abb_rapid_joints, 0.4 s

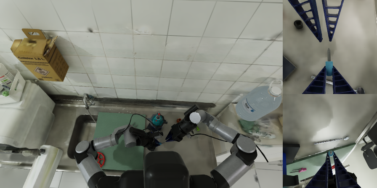R joints -75 -76 72 -102 -133 68 34, 283 -115 102, -31 55 -78, -94 -5 34, 15. L joints -54 49 -51 -122 78 57 96, 266 -62 67, -5 -72 -70, -98 -10 17, 13. Camera 58 50 1170, 48 0 -88, -2 -100 -1
T_ROB_R: MoveAbsJ [-74.6,-76.1,71.6,-102.1,-133.1,67.5,33.8], vmax, fine, tool0;
T_ROB_R: g_MoveTo 15.3;
T_ROB_L: MoveAbsJ [-53.5,49.2,-51.3,-122.4,78.3,57.3,95.8], vmax, fine, tool0;
T_ROB_L: g_MoveTo 13.5;

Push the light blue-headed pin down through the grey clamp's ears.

T_ROB_R: MoveAbsJ [-74.8,-78.5,72.6,-105.1,-130.2,64.5,37.5], vmax, fine, tool0;
T_ROB_R: g_MoveTo 40.1;
T_ROB_L: MoveAbsJ [-52.3,52.6,-49.6,-123.5,81.5,57.0,98.5], vmax, fine, tool0;
T_ROB_L: g_MoveTo 0.0;
